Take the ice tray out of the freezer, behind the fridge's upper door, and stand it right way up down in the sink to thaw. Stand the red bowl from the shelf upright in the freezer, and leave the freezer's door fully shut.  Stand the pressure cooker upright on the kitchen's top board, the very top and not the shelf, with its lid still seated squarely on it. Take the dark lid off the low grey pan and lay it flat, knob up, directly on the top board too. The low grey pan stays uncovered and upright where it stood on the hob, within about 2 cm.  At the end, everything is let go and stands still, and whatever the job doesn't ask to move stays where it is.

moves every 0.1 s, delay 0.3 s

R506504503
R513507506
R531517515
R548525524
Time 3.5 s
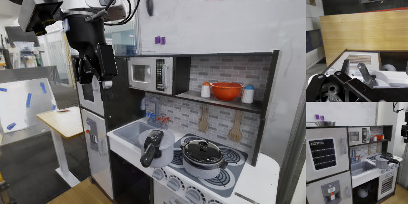C517 R467528329509599487429515569089e368426270

R557534528503494500500
R560542530506489501500
R553545527510482502486
R545544523512477501486
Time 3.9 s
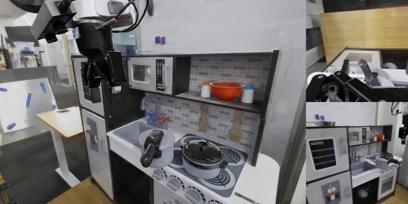C517 R472532332510599488429515568089e373426275

R536540519514473501480
R529536517516471500490
R524529514515474499486
R521524511513477498494
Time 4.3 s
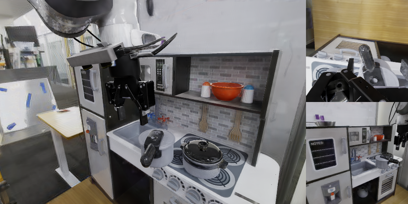C517 R485546338509600499417508556075e387426286

R517516508509483498493
R515510507506488498500
R514504505504493498500
R512500504503496498500
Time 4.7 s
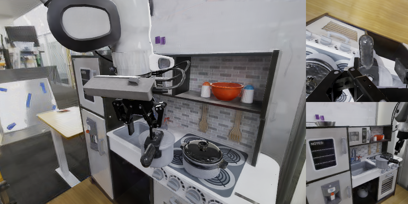C517 R489556342505599515406499534060e395428291

R511498503502498498500
R510497503
R509497503
R509497502
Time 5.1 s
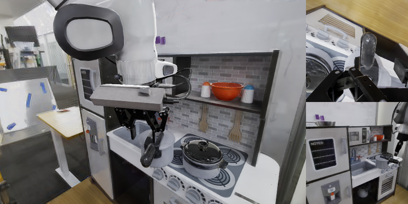C517 R491558343503598519404498526058e397429293

R508498502
R506499501
R503500501
hold
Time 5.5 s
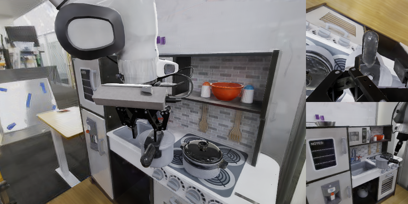C517 R492557343504598520403499526058e398429293

hold
hold
hold
hold
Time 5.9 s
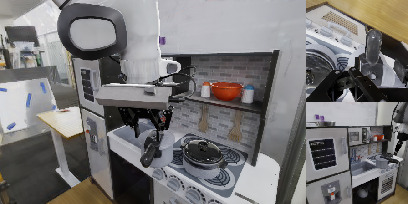C517 R493557343505598520403500526058e398430294

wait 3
R500506500
R500512501
R501527502
R501540504
R502545504
R502545504
R502537504
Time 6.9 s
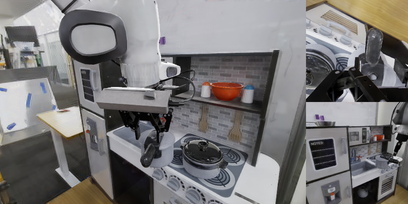C517 R494560344505598521403499526058e400431296

R504528504
R505518504
R505511504
R504505503
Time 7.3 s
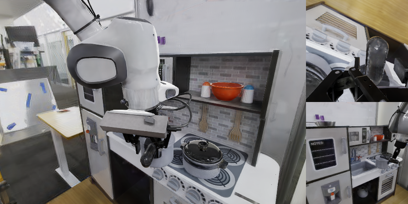C517 R493573345505598520404499526058e406434302

R503502502
R502500501
R502500500
R501500500500500499460
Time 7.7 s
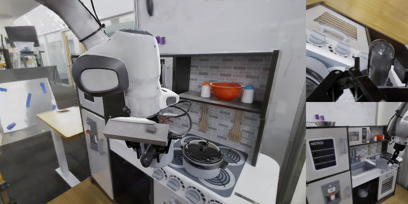C517 R494577346505598520404499526058e409436304

R501500500500500500460
R500500500500500500460
R500501500500500500460
R500500500500500500466
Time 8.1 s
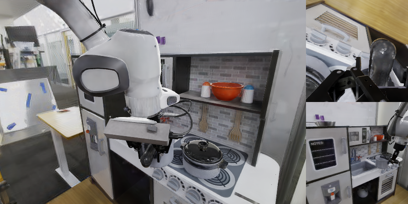C517 R494577346505598520403500526050e409436304

R500500500500500500470
R500500500500500500470
R500500500500500500470
hold
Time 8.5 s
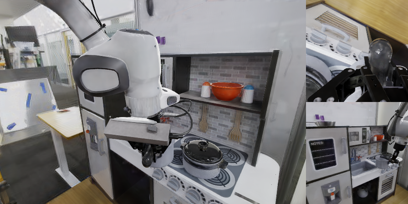C517 R494577346505598520403500526031e409436304

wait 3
R500495500
R500490500
R500479500
R499468500
R498466499
R495466498
R492473498
R491480497
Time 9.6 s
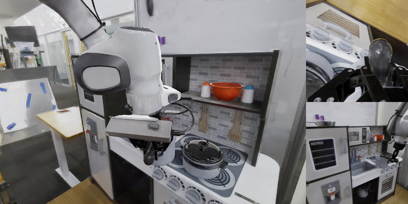C517 R496574347506598520403501525031e409436303

R490486497499501503490
R490489496499501503490
R490490496499501503490
R492490497
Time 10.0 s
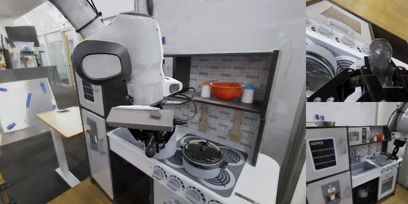C517 R497569347507597521403502525031e406434301

R493492499
R495495499
R496499499
R497502499
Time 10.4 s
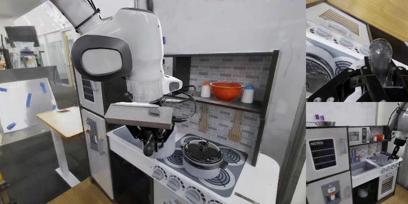C517 R495567347505598520403500526031e405433300

R499503499
R501502500
R502501500
R503501501
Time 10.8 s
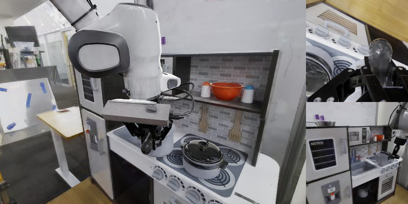C517 R494566346504598520403499526031e404433299

R503501501
R503501501
R503501501
R503501501
R503501501
R503501501
R503500501
R503500501
R503501501
R502501501
R502501500
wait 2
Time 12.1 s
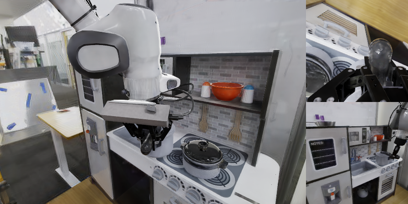C517 R494566346505598520404499526031e404433299

R499493502
R497486504
R491464509
R484443513
R475423518500502501490
R469410519501504502490
R465405520501506502490
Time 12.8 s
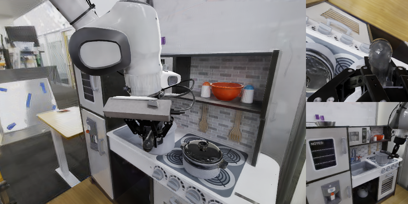C517 R495563348506598519403501526031e402432298

R463407519501507503490
R462409520501508503490
R463412521500509503490
R465413522499510503490
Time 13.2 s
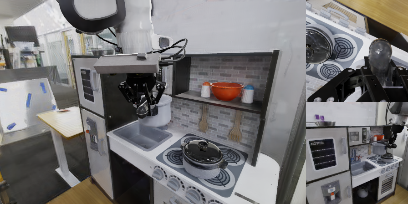C517 R490540356508598520404502528031e391428290

R467414523499510502490
R468414523498510502490
R469415522498509502490
R475421525498509503490
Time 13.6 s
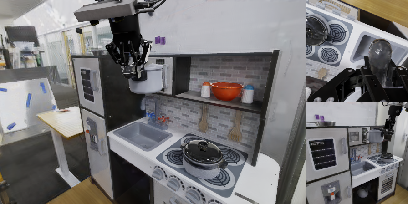C517 R482513364509597521407501536031e381426282

R480426528498509502490
R493444533497507502490
R503459538497506502490
R518480546496504503490
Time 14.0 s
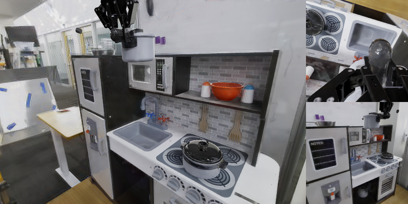C517 R473488373511597521410500544031e376425280

R529495552496503503490
R538506558496502503490
R542511561496502503490
R542512562496501503490
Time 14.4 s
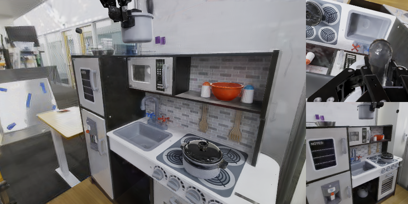C517 R473474384513597522412501548031e380426286

R542510562497501503490
R534511551497501503490
R526513540497501503490
R516514524498501503490
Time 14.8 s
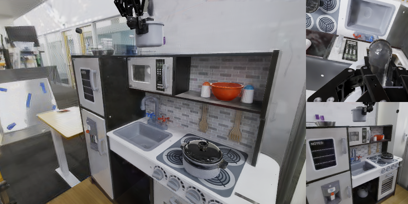C517 R484478401512597521413501549031e393430301

R508513513498501502490
R502508505
R499504502
R497503500
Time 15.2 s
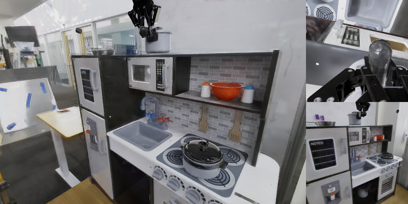C517 R492483413512597519413501549031e403437313

R497503500
R497503500
R497503500
R497503500499501502524
R497503500499501502524
R497503500499500502524
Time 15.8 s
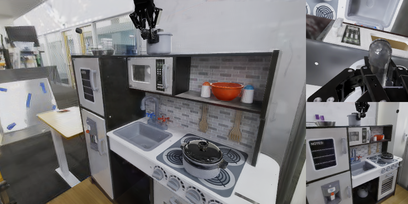C517 R493484414512597519413501549031e405438314

R498503499499500502515
R499501499499500501506
hold
R499498499
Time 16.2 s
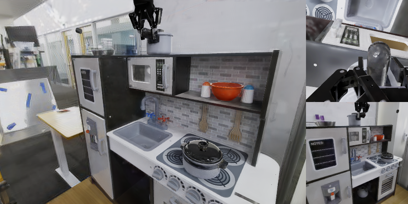C517 R493485415511598518413500550051e405439315

R499498499
hold
hold
hold
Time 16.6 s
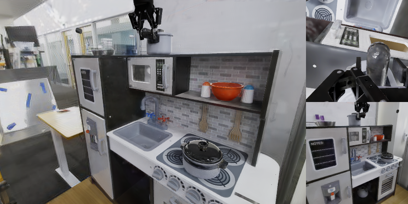C517 R492485414510598518413500550054e405439315

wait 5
R499494498
R498488497
R497470494
R495455491
R496453476
R497458461
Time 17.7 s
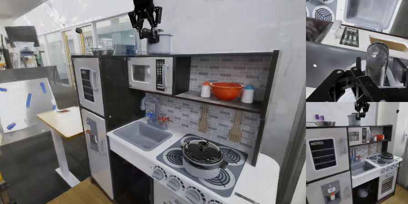C517 R492484414510598518413500550054e405439315

R499475438
R499489420
R497504409
R495513406501499500500
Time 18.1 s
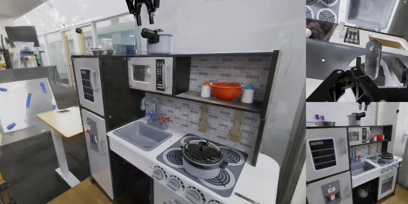C517 R491471408511598518414500551054e404437312

R498527418503500499500
R502538431505502498500
R509556449506505497500
R516569462506507496500
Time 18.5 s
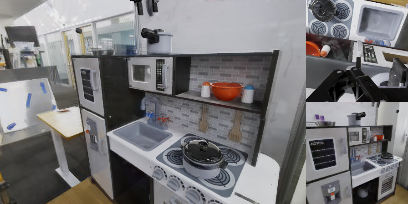C517 R494469384510598515415501553054e397431300

R523580472507509495500
R527584478507510495500
R530585480507512495500
R532583481507513494500
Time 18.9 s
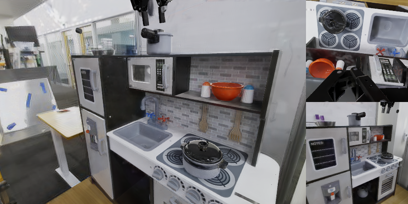C517 R500483368514598516419501559054e391427291

R535582482507514494500
R537582483507515494500
R539582483507515494500
R540582482506515494500
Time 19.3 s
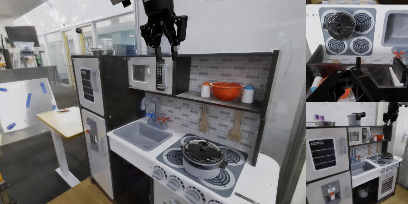C517 R509508362520596519426502568054e393428292

R539578483506514494500
R538573483505513494500
R534561486504511494500
R530551488504509495500
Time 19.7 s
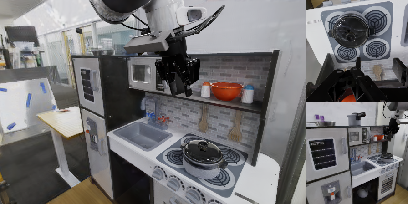C517 R520532357526594520437501578054e402432297

R523535491503507495500
R519522495503504496500
R514509498502502496500
R511501500502501496500
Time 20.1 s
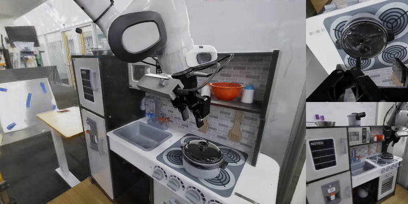C517 R528552353531593520447500585054e412437303

R509497500502500496500
R508497500501500497500
R507498499501500497500
R506499498
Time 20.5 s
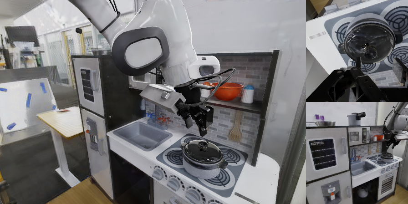C517 R530556352532593520449499586054e415440305

R505500498
R503501498
R501502499
R500501500
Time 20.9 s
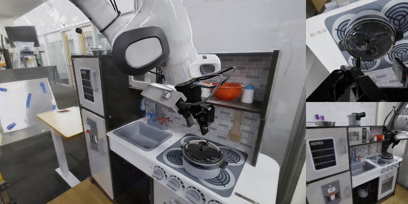C517 R531556352534592520450500587054e415440305

hold
hold
hold
hold
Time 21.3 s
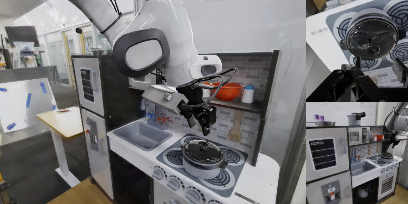C517 R532556352535591521450500586054e416440305

R501505501
R503510502
R508523505
R512534508
R515537509
R517535510
R517528508
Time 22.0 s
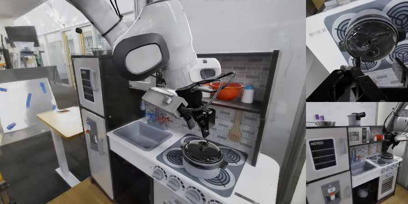C517 R532559352535591521449500586054e417442305

R516520507
R513512506
R510507505
R508503504
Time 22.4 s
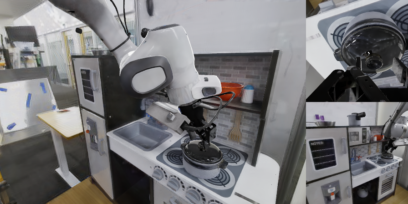C517 R535569354535592520449500586054e423447309

R506501503
R505500503
R504499502
R503500502500500500460
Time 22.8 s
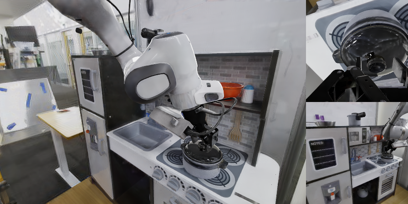C517 R536572355535592520449500586054e426449310

R503500502500500500460
R502501501500500500460
R501501501500500500460
R500500500500500500470
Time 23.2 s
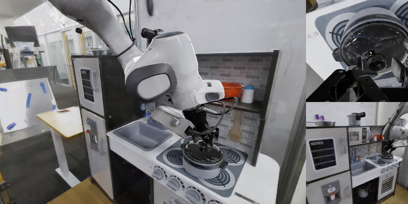C517 R537572356535591521449500586046e426450310

R499501500500500501470
R499501500500500501470
hold
hold
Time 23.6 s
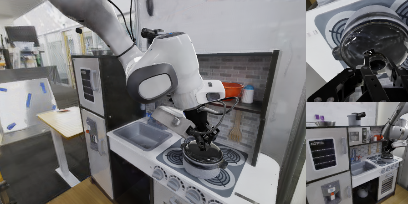C517 R538572356535591521449500586030e426450310

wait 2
R499495499
R498490499
R498478499
R498467499
R497464498
R496465497
R494474496
R492483496
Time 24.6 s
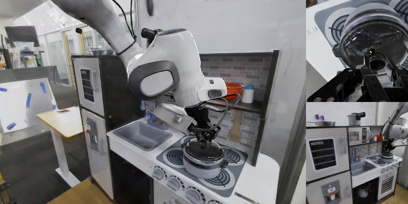C517 R539569357535591521449499586030e426449310

R492490496
R492493496
R492493496
R493493495
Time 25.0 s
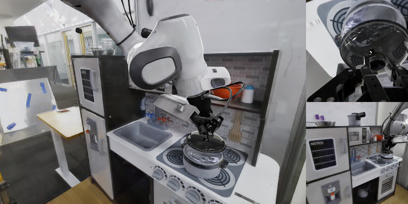C517 R539563357535591522449498586030e424447308

R493493496
R493494497
R493496497
R495498498
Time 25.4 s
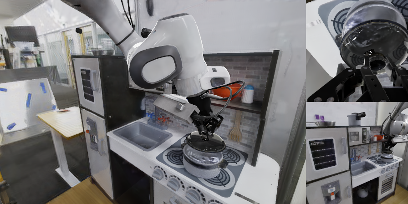C517 R539563357535591521449499586030e423447308

R497500499
hold
hold
R502501501
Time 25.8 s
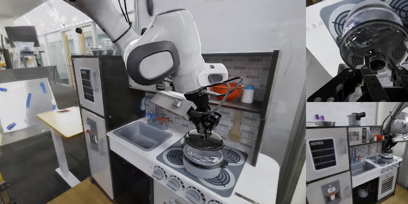C517 R537561356535592521449500586030e422445308

R502501501
R502500501
R502500501
R502500501
R502500501
R502500501
R502500501
R502500501
R502500501
R502500501
R502500501
R498493500
R493485499
R481464497
R468445494
R457427494500499501490
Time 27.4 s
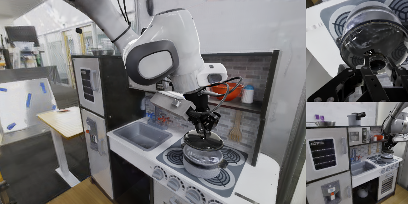C517 R537561356534592521449500586030e420444307

R451416495501498502490
R452413497501497502490
R457414500501496502490
R463416502500495502490
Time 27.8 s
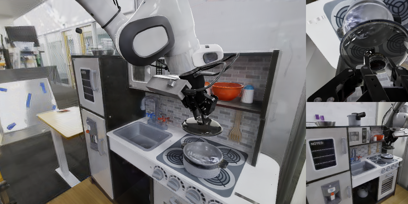C517 R534546357536591520449501586030e413439304

R468418505500494502490
R473419508500494502490
R478418512500494502490
R486427520499495501490
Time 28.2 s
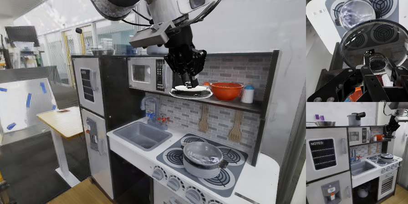C517 R524519358535591523445501583030e399430294

R494436527499495501490
R504456536499496501490
R513472543499497502490
R525489551
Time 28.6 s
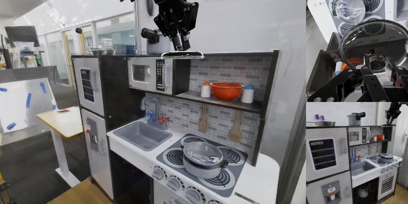C517 R518495361534591525440500580030e391427289

R535502559
R542510566
R545513570
R545513571
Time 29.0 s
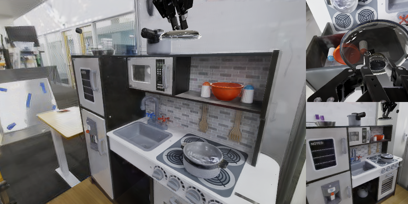C517 R519483371533591526438500578030e394429293

R544512571
R537515559
R530518547
R521519532
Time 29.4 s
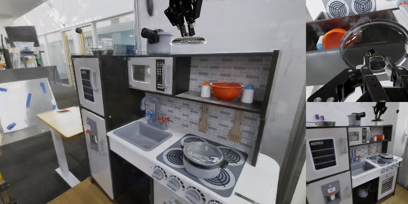C517 R529486388533591524438502578030e407436306

R514518522
R508513515502499502490
R504509511503499502490
R502505509503499502490
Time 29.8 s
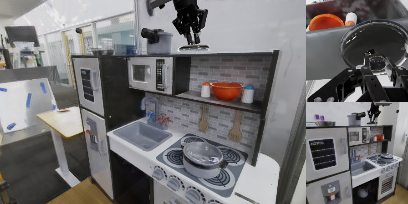C517 R537491400533591523438503579030e416445315

R501505508503499502490
R501505508503499502490
R501505508503499502490
R501505508503499502522
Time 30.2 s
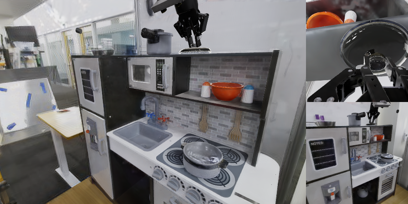C517 R538493401534591523438503578030e418447317

R501505508503499502522
R502504507502499502522
R503503505501499501514
R503501503501499501505
hold
